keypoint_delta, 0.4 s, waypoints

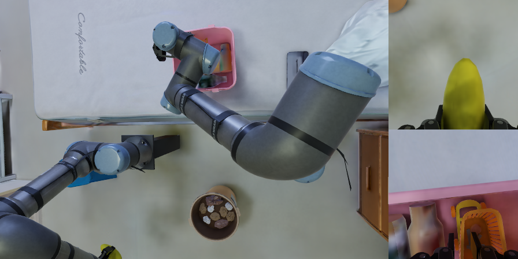R -248 947 253, 0 100 8, 2 -8 100, 23. L -681 1008 -661, 0 100 0, -48 -1 -88, 47. Camera 1535, -25 97 -5, 97 25 0

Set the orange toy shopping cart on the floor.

R501504500502500504502500496 L499500499520500537482499467
